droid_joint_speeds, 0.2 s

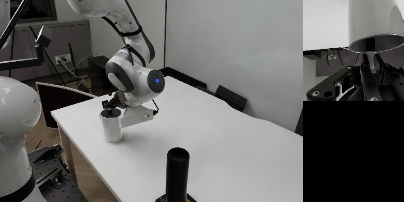R joints 28 16 -18 -142 87 122 -146, 420 245 149, 0 81 -59, -99 7 10, 12. Camera -14 -527 630, 57 68 -47, 77 -64 0

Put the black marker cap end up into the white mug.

[0.01, 0.00, -0.01, 0.00, 0.00, 0.00, 0.00, 1.00]
